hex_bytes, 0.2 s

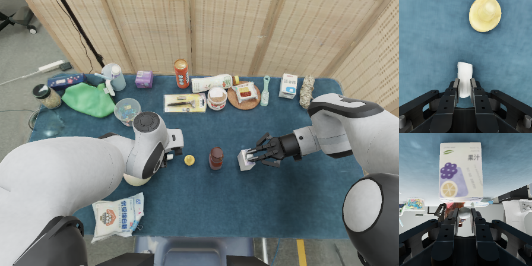R 194 749 227, -90 41 -16, 16 -3 -99, 17. L -142 836 248, -1 100 0, 18 1 -98, 15. Camera 864, 0 92 39, 100 0 0

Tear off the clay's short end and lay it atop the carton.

8078038038017F4801FFE801802807800800800FF6
